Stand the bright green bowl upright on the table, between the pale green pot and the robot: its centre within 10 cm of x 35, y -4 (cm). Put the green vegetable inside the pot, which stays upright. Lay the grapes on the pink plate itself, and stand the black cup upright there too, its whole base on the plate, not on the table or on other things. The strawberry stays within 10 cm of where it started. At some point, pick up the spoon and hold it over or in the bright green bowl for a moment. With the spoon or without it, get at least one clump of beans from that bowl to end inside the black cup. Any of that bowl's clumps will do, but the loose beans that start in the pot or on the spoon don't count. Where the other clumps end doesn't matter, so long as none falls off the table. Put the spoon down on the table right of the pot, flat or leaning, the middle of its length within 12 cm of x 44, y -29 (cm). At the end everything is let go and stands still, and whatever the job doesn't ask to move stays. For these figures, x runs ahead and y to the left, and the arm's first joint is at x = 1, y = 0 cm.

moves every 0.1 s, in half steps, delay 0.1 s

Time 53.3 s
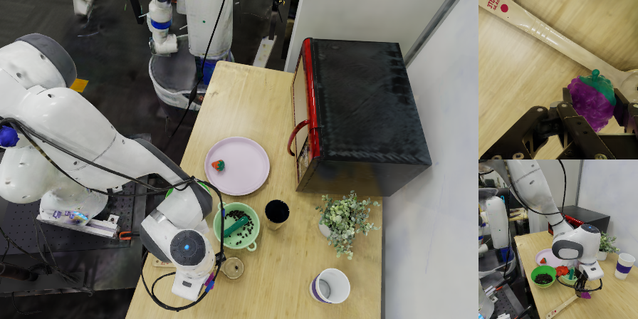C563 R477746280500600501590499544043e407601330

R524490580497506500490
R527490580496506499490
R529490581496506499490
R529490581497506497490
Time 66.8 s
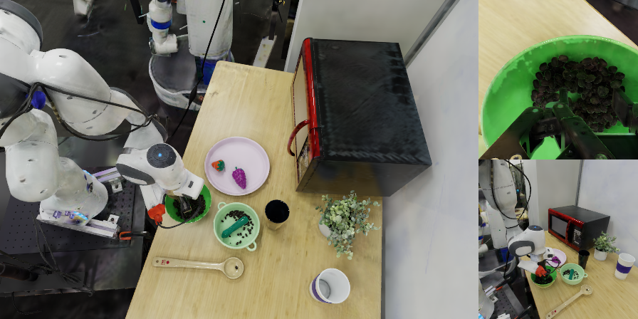C563 R454760338501600501459500591050e400597342

R512530502
R510526501
R510520503
R509518505
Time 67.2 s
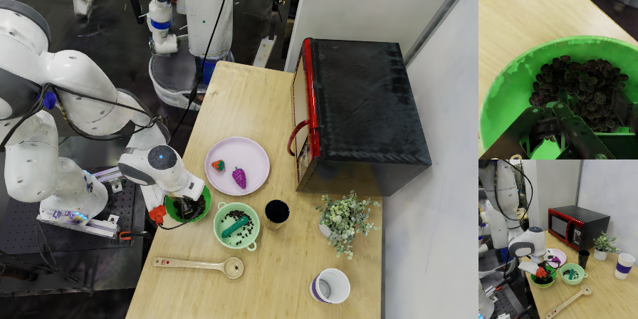C563 R455762337501600500459500591050e403598343

R509516505
R508516506
R507514504
R506512502
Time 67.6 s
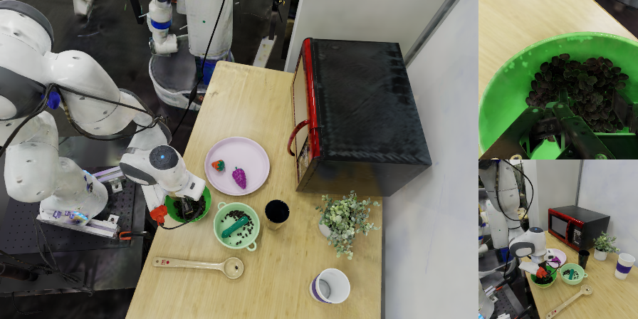C563 R456762338501600500459500591050e404599343

R502510501
R497510500
R497508500
R496508499
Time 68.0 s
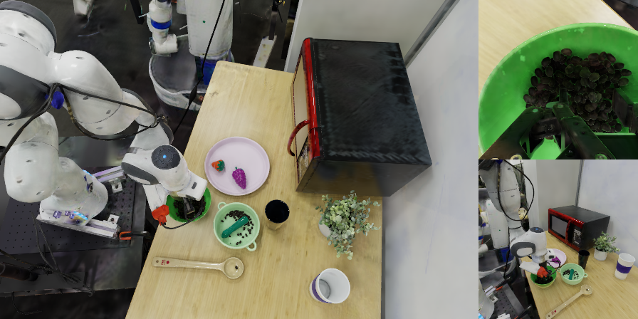C563 R456763338501600500459500591050e405599343

R496508499500500503460
R496508499500500503460
R494508501500500503460
R490508499499500504464
